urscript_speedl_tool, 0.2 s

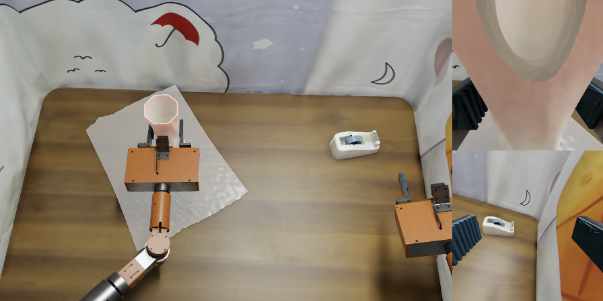R 396 820 311, 5 38 92, 96 -28 7, 88. L -140 935 482, -1 13 99, 100 1 1, 61. Camera 1055, 0 91 41, 100 0 0

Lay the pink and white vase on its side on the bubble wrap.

speedl(in_tool([0.000, 0.000, 0.000, 0.00, 0.00, 0.00]), a=5) # right
rq_move(0) # right
speedl(in_tool([0.000, 0.000, 0.000, 0.00, 0.00, 0.00]), a=5) # left
rq_move(198) # left
